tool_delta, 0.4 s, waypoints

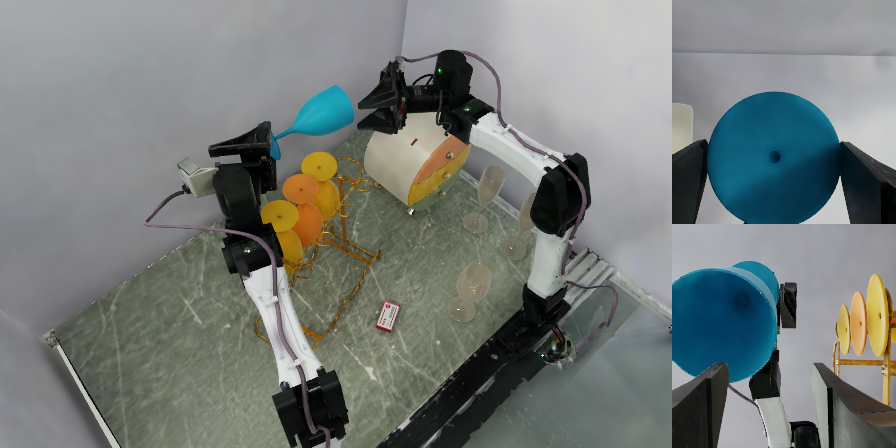R 53 724 769, -100 -2 -8, -1 100 -3, 47. L -133 685 649, -8 3 100, -1 -100 3, 75. Camera 1153, 0 82 57, 100 0 0

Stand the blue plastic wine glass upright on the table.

R487502549498497500499 L500501500499500500485
